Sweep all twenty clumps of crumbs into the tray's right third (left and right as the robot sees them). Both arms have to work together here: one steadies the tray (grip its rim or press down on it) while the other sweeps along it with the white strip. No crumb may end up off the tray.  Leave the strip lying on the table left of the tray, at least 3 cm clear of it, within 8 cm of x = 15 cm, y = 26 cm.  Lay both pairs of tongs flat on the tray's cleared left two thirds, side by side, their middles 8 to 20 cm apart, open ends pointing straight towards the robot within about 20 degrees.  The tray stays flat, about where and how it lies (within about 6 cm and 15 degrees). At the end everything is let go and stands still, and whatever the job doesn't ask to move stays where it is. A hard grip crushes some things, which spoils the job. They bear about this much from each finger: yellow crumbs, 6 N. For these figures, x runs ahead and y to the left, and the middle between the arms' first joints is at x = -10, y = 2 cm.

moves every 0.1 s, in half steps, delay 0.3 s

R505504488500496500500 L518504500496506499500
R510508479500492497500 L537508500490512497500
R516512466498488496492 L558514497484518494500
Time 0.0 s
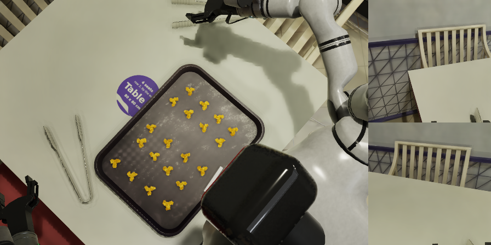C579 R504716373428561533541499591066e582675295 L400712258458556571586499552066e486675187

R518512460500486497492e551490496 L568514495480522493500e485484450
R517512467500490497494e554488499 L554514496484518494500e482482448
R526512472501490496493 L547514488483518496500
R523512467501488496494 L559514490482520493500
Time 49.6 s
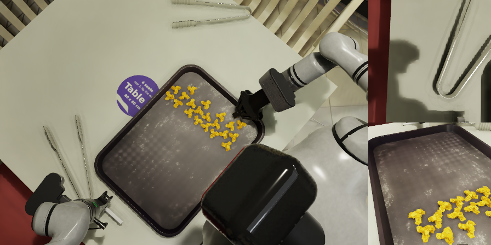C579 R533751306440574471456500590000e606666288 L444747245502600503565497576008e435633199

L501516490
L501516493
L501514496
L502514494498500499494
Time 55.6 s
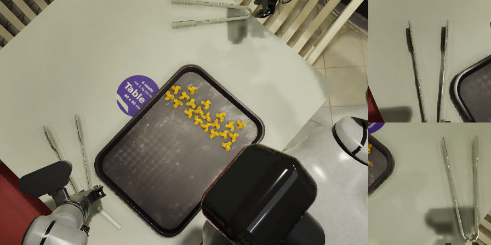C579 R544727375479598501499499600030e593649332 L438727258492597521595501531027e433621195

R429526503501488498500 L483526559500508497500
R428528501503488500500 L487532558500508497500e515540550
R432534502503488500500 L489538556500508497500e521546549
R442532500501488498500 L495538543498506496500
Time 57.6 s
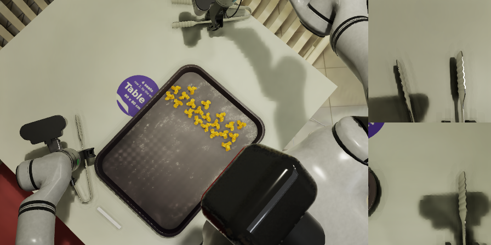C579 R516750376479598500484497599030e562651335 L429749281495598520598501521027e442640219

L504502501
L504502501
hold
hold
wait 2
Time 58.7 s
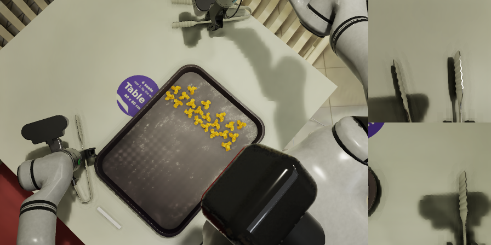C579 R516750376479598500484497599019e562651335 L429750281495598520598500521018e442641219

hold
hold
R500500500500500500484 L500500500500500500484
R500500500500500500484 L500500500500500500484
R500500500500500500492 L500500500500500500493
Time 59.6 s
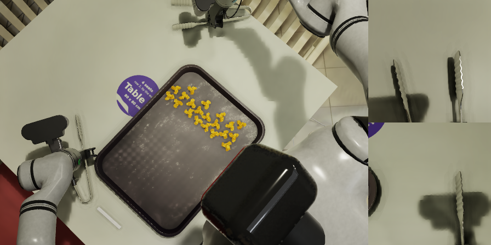C579 R516750376479598500484497599003e562651335 L429750281495598520598500521002e442640219

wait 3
R500486500 L500486500
R500472500 L500472500
R503440503 L491438498
R506418502 L489414498
R505444507 L485438503
R506482505 L484478500
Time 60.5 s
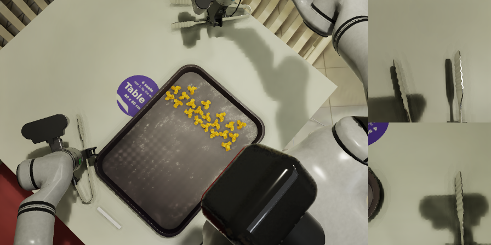C579 R516744375479598499484497599003e565650335 L431744281497598520598499521002e440638218

R506500500 L495498496
L496498499
L496498499
L494498498
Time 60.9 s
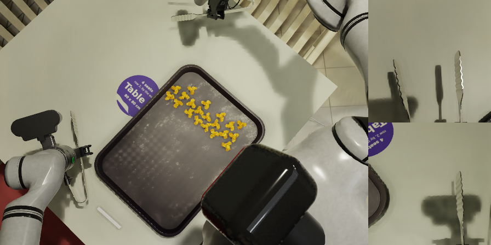C579 R516737376479598500484497599003e568649337 L430737281496598520598500521002e437632216

L496498499
hold
hold
hold
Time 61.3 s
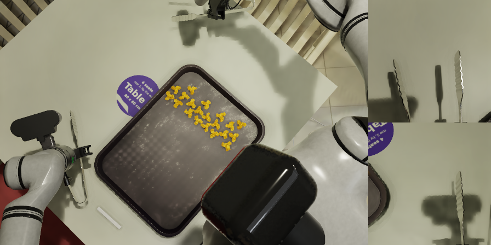C579 R516737376479598500484497599003e568649337 L430737281496598520598500521002e437632216

R503500497500492500499 L503498500500508500499
R504498495500484500499 L505498497500516500499
R506498490498474499499 L512496492500528500499
R507496485498468499499 L515496489500536500499
R504494483500466500499 L516496487501536498499
R507494482500464500499 L515496486501536498499
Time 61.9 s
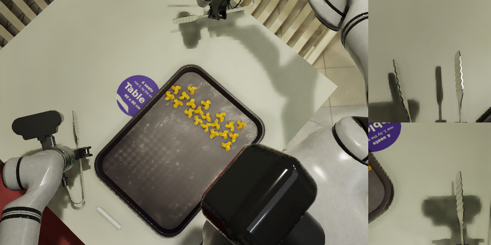C579 R517737375480598497472497596003e569649337 L431736280497598521600501508002e437632215

R507494477499464502499 L519496484498538499499
R506494474497466500499 L521496484498538499499
R506496471498464499499 L523496485501536498499
R505496473500464500499 L521496484501536498499
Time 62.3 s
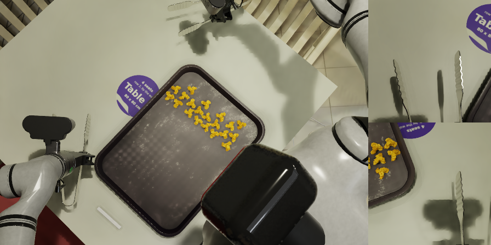C579 R519736371481598492448497586003e569647338 L434735278504598520598501479002e436631212

R500496466500464500499 L524498481498538499499
R501498459498466499499 L526498482498538499499
R499498455497464500499 L528496482501538498499e501508490
R499498452497464500499 L528496482501538498499e501508490
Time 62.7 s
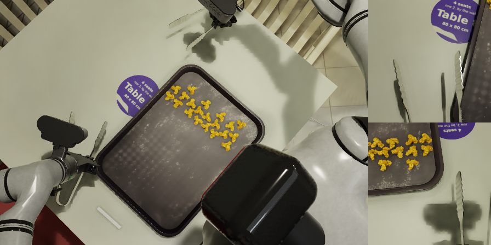C579 R520735365484598487428497569003e569647338 L438735275509598519588501452002e436631210

R498500451498464499499 L527500478498538499499
R494500445500462500499 L527500481498538499499
R491500443500462500499 L533500483500538500499
R493502441498464499499 L534500482500538500499
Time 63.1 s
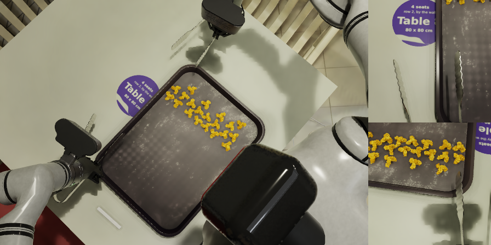C579 R520734358488598484414498551003e570648338 L443734271514598516573501432002e436632209

R488502440498464499499 L531500479500540500499
R485500437499462502499 L527500481500538500499
R482500435499462502499 L531500482498538499499
R483502433498464499499 L531502482498538499499
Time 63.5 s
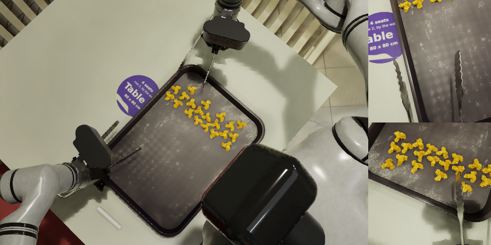C579 R519734346494598481404499527003e570650336 L449734268518598511551501414002e436632210

R482502432500462500499 L536502483498540499499
R480502431500462500499 L536502483498540499499
R480502431500462500499 L534504485500540500499e506514505
R475502431499462502499 L531504485500540500499e506516505
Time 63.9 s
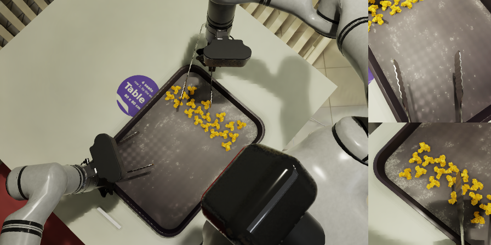C579 R515734332500598480400499498003e566652334 L455734263520598505521500402002e436632211

R475502428499462502499 L533506483500540497499
R475502428500462500499 L533504483500540497499
R475502431500462500499 L531504485500540500499
R475504434499462502499 L530504486500540500499
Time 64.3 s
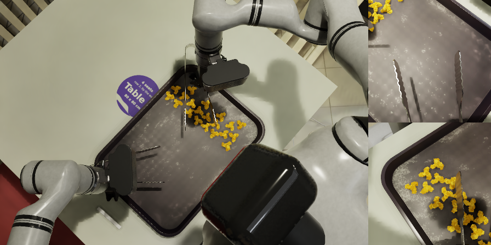C579 R512735319505598481404499472003e560654331 L460735260521598499492501400002e437633213

R475504434497462500499 L527506487500540500499
R475504434498462499499 L527506487500540500499
R475504440500462500499 L526506488498540499499
R477504444499462502499 L525506490498540499499
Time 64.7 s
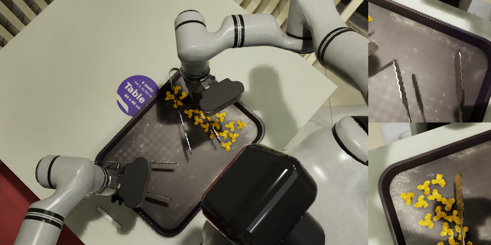C579 R508736306510598482415499448003e551655327 L466735257519598493464501407002e438634216

R479504448499462502499 L522506490500540500499
R479504448500462500499 L522506490500540500499
R482514456500470500499 L519512493500536500499
R483522464499476502499 L518516494500532500499
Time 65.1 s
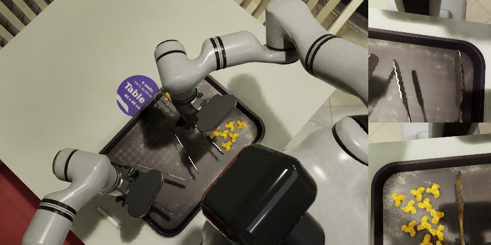C579 R504737295515598485432499427003e542655322 L470736255517598488439501421002e439634220

R492530482500488500499 L512528495498518499499
R495530490 L507534501
R500528497e496494502 L506532500
R501516496e495490509 L508518499e507522495
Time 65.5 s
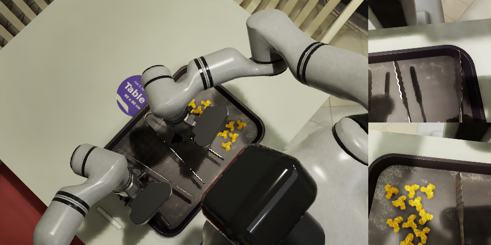C579 R501741289517598488445499417003e536654318 L472740253514598484424500436002e441636223

R497510500 L507514498e507520495
R497514500 L506516500
R497516497 L504518498
R498514496 L506516500
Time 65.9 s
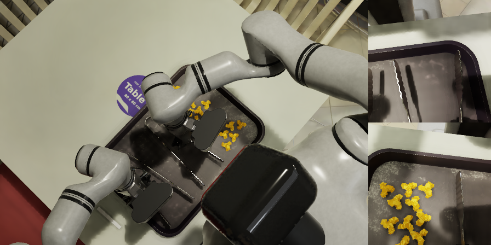C579 R501745289517598488445500417003e535654317 L472744253514598484424500436002e443640223

R500512497e496492505 L507516498
R500514497e495490506 L506516500
R496510499 L506514500
R497504500 L506508500
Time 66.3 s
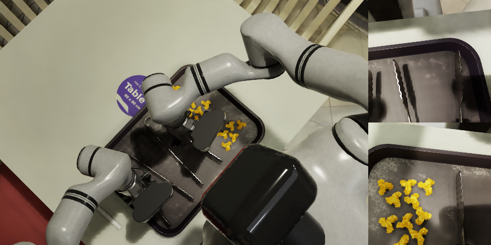C579 R501748289517598488445500416003e535654317 L472747253514598484424500436002e444642223

L506502500
hold
hold
hold
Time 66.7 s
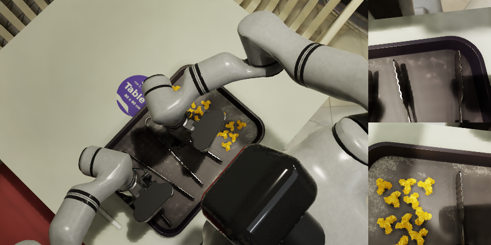C579 R501749289517598488445500417003e534653317 L472749253514598484423500436002e445643223

R500500497499498502514 L503502500500500500514
R500500497499498502511 L503502500500500500511
R500500500500500500508 L500500500500500500508
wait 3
R500500500500500500512 L500500500500500500512
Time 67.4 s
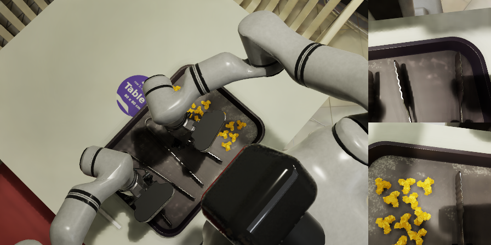C579 R501749289517598488445499416013e534653317 L473749253514598484423500436013e445643224

R500500500500500500512 L500500500500500500512
R500500500500500500508 L500500500500500500508
hold
hold
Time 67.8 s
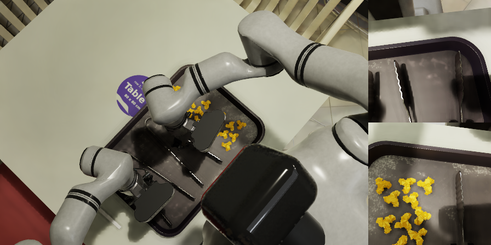C579 R501749289517598488445499416023e534653317 L473749253514598484423500436023e445643224

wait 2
R500482500 L500478500
R500462500 L500456500
R507438511500500500505 L485430490
R513424522500500500505 L473416477
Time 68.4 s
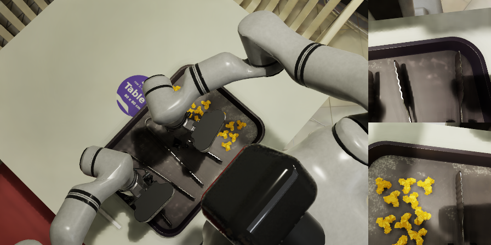C579 R501748288517598488445499416024e535653318 L473747253514598484423500436024e444641223

R526442538 L457428464
R534466550 L454446458
R538478551 L455458454
R539476549 L457458455
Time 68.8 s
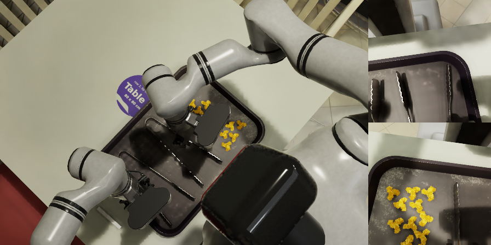C579 R503735291516598488446498416028e537649324 L470733249515598484423501436024e439633218

R541476548 L457458452
R539478549 L458458454e487472439
R541476551 L474476472e493488462
R541474551 L491494489
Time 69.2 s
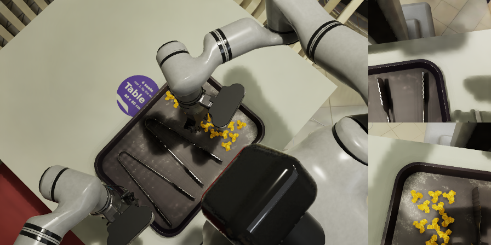C579 R511730300517598488446499416028e545647332 L462724240514598484423501436024e434626209

R536478547
R521488528
R519490521
R518488518
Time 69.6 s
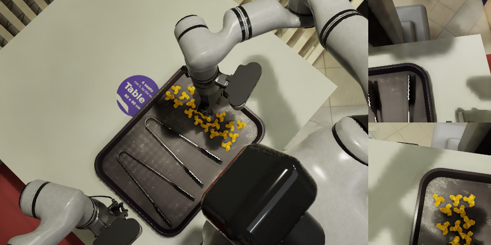C579 R518725309517598488446499416028e553644337 L459721237514598484423500436024e433624203

R520490523
R516492519
R513492516
R511492512
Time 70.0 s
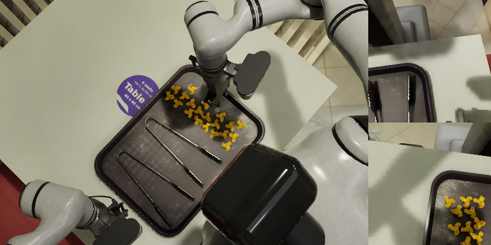C579 R521724313517598488446499416028e557642340 L459721237514598484423500436024e433624203

R511494512
R511496512
R511494512
R506496508
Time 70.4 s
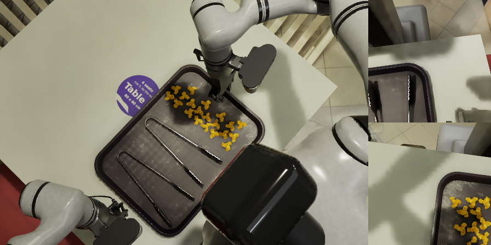C579 R524722316517598488446499416028e560640341 L459721237514598484423500436024e433624203

R503498505
hold
hold
hold
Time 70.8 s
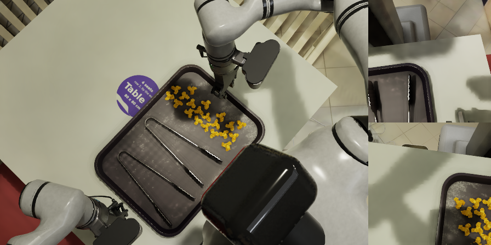C579 R525721317517598488446499416028e561640341 L459721237514598484423500436024e433624203

hold
hold
hold
hold
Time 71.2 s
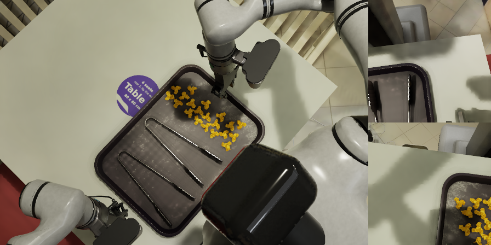C579 R525721317517598488445499416028e561640342 L459721237514598484423500436024e433624203

hold
hold
hold
hold
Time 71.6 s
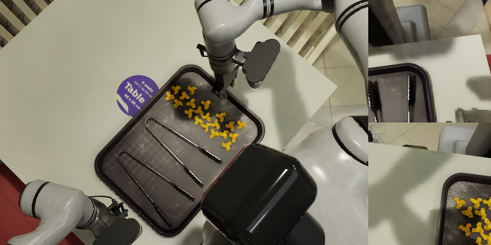C579 R525721317517598488445499416028e561640342 L459721237514598484423500436024e433624203

hold
hold
hold
hold
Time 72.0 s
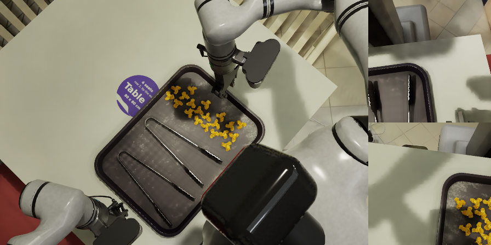C579 R525721317517598488445499416028e561640342 L459721237514598484423500436024e433624203

done
